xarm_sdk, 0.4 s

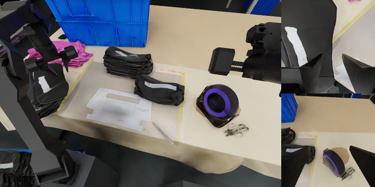R 354 -231 276, 76 -1 -64, 0 -100 1, 86. L 343 411 116, -4 -2 -100, 70 -72 -2, 43. Camera 11 -30 543, 57 14 -81, 23 -97 -1
right.set_servo_cartesian([353.7, -230.8, 276.0, 178.8, -49.8, 1.1])
right.set_gripper_position(848)
left.set_servo_cartesian([342.8, 411.1, 116.4, -179.1, 2.6, 44.4])
left.set_gripper_position(421)

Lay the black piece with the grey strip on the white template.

right.set_gripper_position(850)
left.set_servo_cartesian([340.7, 410.3, 108.3, -179.1, 2.7, 44.5])
left.set_gripper_position(401)
